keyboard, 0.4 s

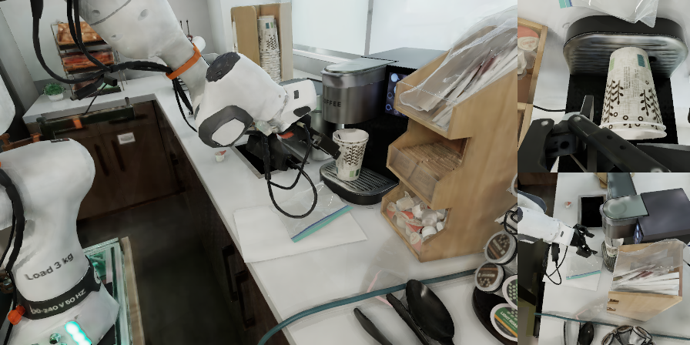R 134 336 676, 62 69 37, -52 0 86, 84. Camera 486, -4 49 87, 100 9 0

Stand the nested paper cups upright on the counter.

> d17 f28 w14
